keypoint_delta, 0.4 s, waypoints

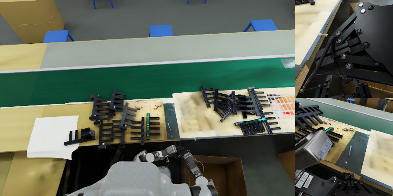R 194 1129 252, -37 35 86, 89 -14 44, 2. L 209 1223 239, 88 42 21, 23 0 -97, 47. Camera 1203, -1 87 48, 100 2 0

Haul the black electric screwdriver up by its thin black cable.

R500500500503500502495501498 L515507503498501511502501491
